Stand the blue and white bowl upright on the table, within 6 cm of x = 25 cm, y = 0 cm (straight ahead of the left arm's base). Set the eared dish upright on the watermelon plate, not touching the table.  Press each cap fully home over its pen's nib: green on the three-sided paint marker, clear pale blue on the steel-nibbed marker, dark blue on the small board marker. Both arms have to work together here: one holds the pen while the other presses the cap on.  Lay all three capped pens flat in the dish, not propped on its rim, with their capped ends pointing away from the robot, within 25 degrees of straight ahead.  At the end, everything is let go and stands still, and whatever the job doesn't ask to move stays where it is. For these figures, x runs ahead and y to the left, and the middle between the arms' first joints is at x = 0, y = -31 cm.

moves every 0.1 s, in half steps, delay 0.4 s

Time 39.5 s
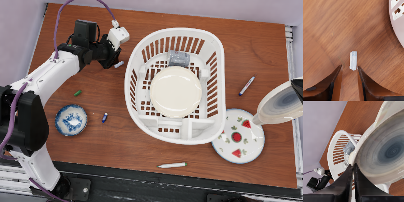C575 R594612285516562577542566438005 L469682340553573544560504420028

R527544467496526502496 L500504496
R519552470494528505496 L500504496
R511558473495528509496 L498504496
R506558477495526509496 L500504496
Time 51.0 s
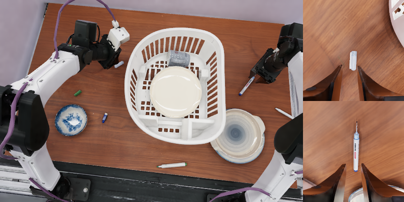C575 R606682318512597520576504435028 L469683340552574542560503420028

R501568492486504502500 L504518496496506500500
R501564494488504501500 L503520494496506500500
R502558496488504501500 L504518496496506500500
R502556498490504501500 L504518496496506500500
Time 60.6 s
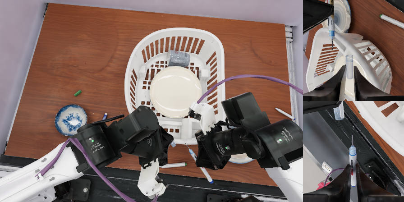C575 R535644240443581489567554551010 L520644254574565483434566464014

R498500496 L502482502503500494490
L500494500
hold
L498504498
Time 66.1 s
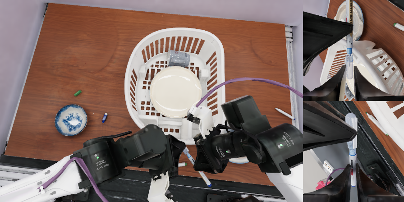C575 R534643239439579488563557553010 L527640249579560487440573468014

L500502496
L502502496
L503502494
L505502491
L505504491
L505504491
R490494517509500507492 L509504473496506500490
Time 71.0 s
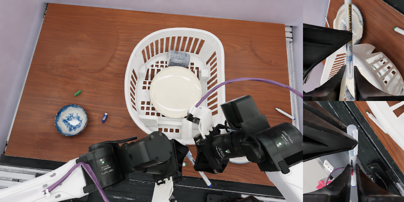C575 R534643238440579487563557553010 L529641246579560487439573468014

hold
L500500498498500498515
L500500498498500498515
L500502498498500500514
R502504500 L504498498
R504506498 L504496500
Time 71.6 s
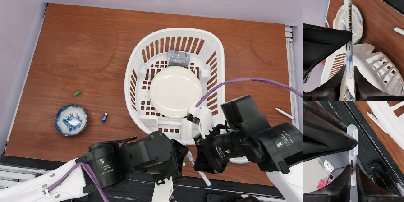C575 R534643238440579487563557553010 L529641246579560487439573468014

R504506498 L504496500
R504506498 L504496502
R502506498 L498492500502498496500
R504506498 L492488501501498494500
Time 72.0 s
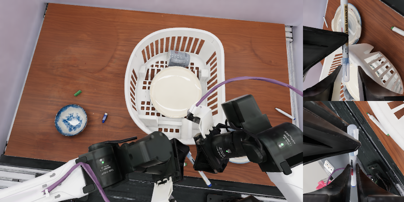C575 R534642239439578487562557553010 L528641246578561487439572468028

R510506503502504498492 L479478506503496492500
R517506510502508496492 L463466510503492488500
R537504522505516491492 L442458522501484488500
R556504530509524487492 L429454536499478490500
R579504540512530481492 L423466551494470497500
R591502538513530474492 L424478559488466503500
R575502528512522477492 L439494545487472505500
R579504524511520475492 L439504545485470510500
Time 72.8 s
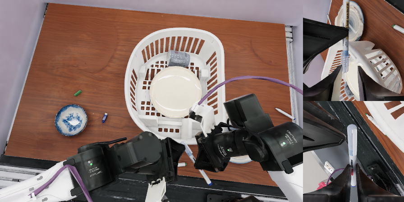C575 R536642241439579492566556550010 L522636248582557491444575465028

R585502525513522472492 L437502547483468508500
R577498522514518476492 L444496542487472505500
R585502523513520472492 L441492547487468505500
R587508523513520470492 L442492545487468505500
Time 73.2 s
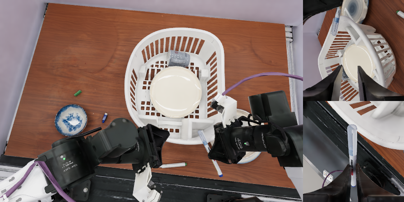C575 R548643248446584505578548540010 L512635257581558501449571452028

R581508519511518473492 L448488540488470503500
R587518523511520471492 L446486544490468503500
R587526525513518468492 L444488544490468503500
R581530525511516471492 L448486544492470503500
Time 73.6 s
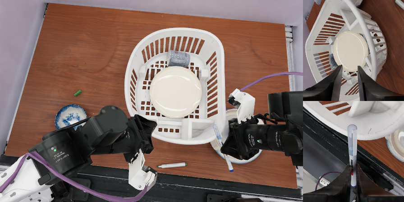C575 R559644251455588515586539532010 L504638264577563508454564438028

R583546527509518469492 L447490546490466505500
R582554529507520469492 L446494544490466505500
R576556530507518469492 L450496544490468505500
R570566533507520469492 L445506548489466507500
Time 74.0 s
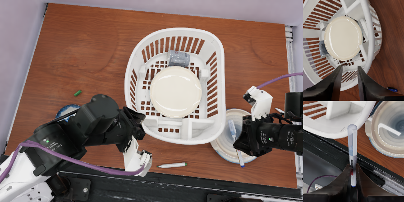C575 R569647255466591523593529524010 L496640270573567514462557427028

R564574537507522471492 L445510548489464509500
R560576538505524473492 L449510546489466509500
R554580538503528475492 L447512546489466511500
R549584543503532475492 L445514548489464511500
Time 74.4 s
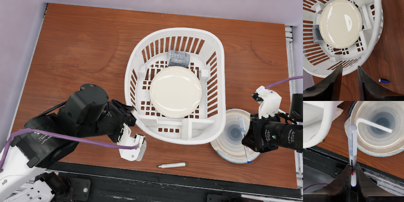C575 R577655258478594527597518517010 L489641275569569519472551418028

R542582538504532477492 L445514548491466511500
R536586534500532478492 L439520551489462511500
R530588533500532480492 L433524554487460511500
R523570528500526484492 L444516544491466511500
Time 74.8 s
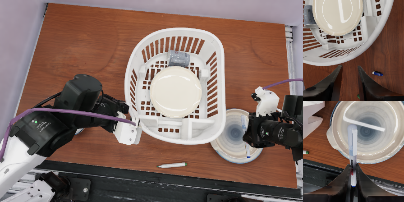C575 R583667261488595529599510507010 L482645281563574523483542411028

R520564520495520487492 L444518542491466511500
R518550516493516489492 L448514538491470511500
R516548514491512489492 L446514542491470511500
R513538507491510489492 L458508535495476509500
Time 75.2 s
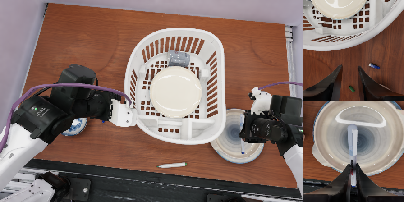C575 R585679264496596527600506495010 L474651287556579526496534406028

R512530503493508491492 L463506528497480508500
R512524501493506491492 L468502522499482508500
R512524497491504491492 L466504524499482508500
R513524495489504491492 L466504524499482508500
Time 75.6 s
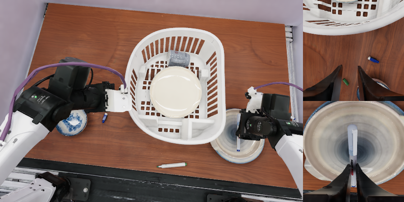C575 R585685266498597523599505491010 L469654291551582527506528404028

R512520497489502491492 L468502524499484508500
R512516499493502493492 L474498521501486508500
R512512501493502493492 L476496521501488508500
R512510503495502492492 L476496519501488508500
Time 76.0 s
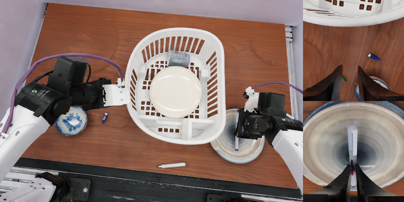C575 R585688266498598520599504489010 L466657293548584527512524404028

R513512505495502492492 L472498521501486508500
R513508505495502492492 L476496519503488508500
R513504507497502492492 L480494516503492508500
R513504507497502492492 L483490514505494508500
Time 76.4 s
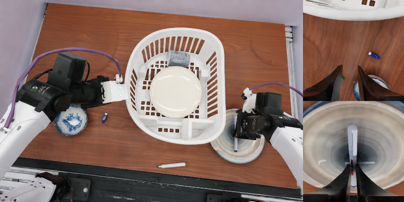C575 R585690265498598517599504489010 L464658294546585527515523404028

R513504505497502492492 L485490514505494506500
R513504505497502492492 L485488512505494506500
R512504503497502492492 L485488512505494506500
R512504503497502492492 L487490511505496506500
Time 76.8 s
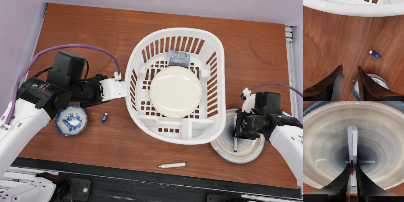C575 R585691265498599517599504489010 L463659294545585527517521404028

R510504499497502492492 L491494507504498504500
R508502497497502494491 L494498503
R506502497
R502502496
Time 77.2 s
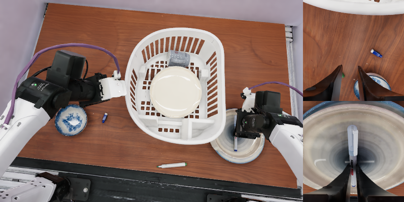C575 R586691266499599516599503489010 L462658296543585529519523405028

R500502496
R500502496
R500502496
R498502496
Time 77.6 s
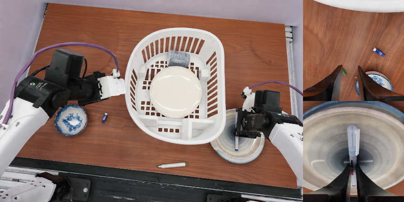C575 R587691266501599516599501488010 L461657296542586530519524405028

R496502496
R496502496
R496502496500498502514 L498504500498498500500
R498502496500498502511 L492506503498496500500
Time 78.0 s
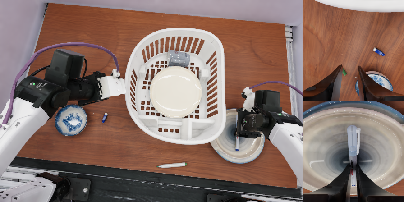C575 R587691266502599516599500488010 L461657296542586530519524405028

R498494496502498502510 L483514508494490503500
R494486499506498501500 L473522513490486503500
R494466497514496500500 L464534518487480505500
R493444495522496498500 L458542523485474508500
R493418487527488493500 L456542525485472508500
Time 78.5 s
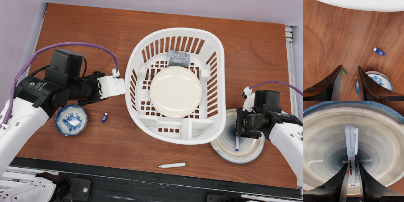C575 R588691266504599515599498488020 L460657297541586531521524405028

R490400481529482489500 L458536525487472505500
R491416477521482490500 L468526522490476503500
R488426461513476487508 L470524521492476503500
R484432449504470483508 L470524523492476505500
